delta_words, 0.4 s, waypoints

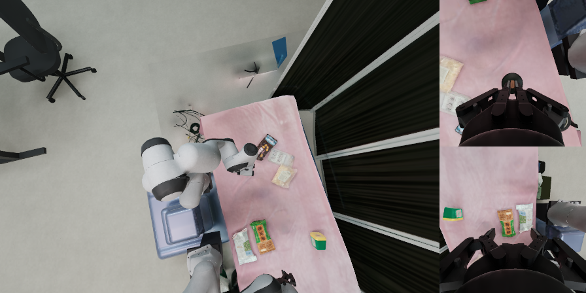R 261 959 -452, -2 100 0, -99 -2 -17, 85. L 150 1148 68, 1 98 -22, -100 3 8, 10. Camera 1273, 0 98 18, 100 0 0

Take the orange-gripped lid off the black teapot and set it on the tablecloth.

L right 14 down 52 near 32 tipaway 1 ccw 1 tipleft 1 close 10
